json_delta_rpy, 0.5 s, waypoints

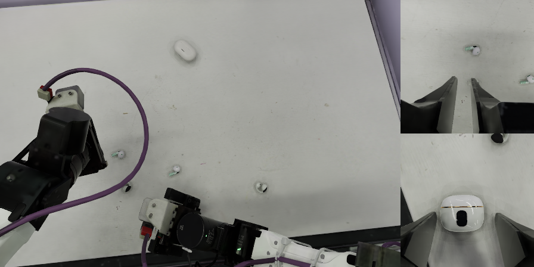R 151 67 31, 31 75 -58, 92 -38 0, 70. L 301 189 134, 56 2 -83, 11 -99 5, 16. Camera 135 -11 771, 27 -3 -96, -11 -99 0

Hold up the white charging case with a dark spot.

{"right": {"position": {"x": -3.2, "y": 1.6, "z": -7.7}, "rotation": {"roll": 0.5, "pitch": -0.3, "yaw": 1.4}}, "left": {"position": {"x": 0.2, "y": 0.4, "z": -0.3}, "rotation": {"roll": 0.0, "pitch": -0.6, "yaw": 0.3}, "grip": 0.18}}
